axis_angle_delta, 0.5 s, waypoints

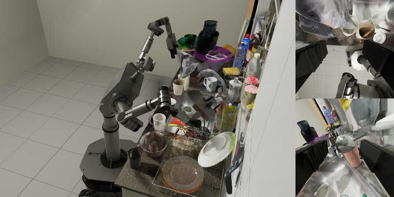R 828 -131 178, 61 79 1, 72 -55 -42, 64. L 523 358 292, 25 -5 -97, -16 -99 1, 72. Base. Head -2 42. Camera 553 -1678 1236, -10 82 -56, 99 12 0

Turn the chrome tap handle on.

right position: 1.6 2.0 0.0; gripper: 5.9
left rotation: 0.77 -0.64 -0.06 0.1
base: 0.0 0.0 0.0
